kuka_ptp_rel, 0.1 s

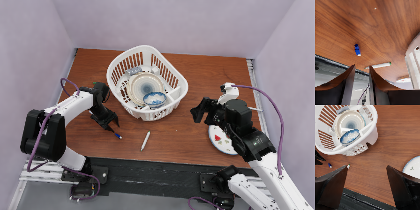R joints 29 44 50 -33 5 26, 232 -174 261, 81 36 -46, 20 -91 -36, 84. L joints -10 88 53 -55 10 -63, 211 207 67, -6 -18 -98, 80 -59 6, 29. Camera -122 -12 906, 49 2 -87, 7 -100 1

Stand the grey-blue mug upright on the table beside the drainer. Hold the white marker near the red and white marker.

R: PTP_REL {A1 -4.60, A2 2.18, A3 0.82, A4 -1.55, A5 -4.16, A6 -5.23}
R: GRIP(79.9)
L: PTP_REL {A1 0.12, A2 -0.14, A3 2.98, A4 -1.79, A5 -0.71, A6 3.55}
L: GRIP(29.9)
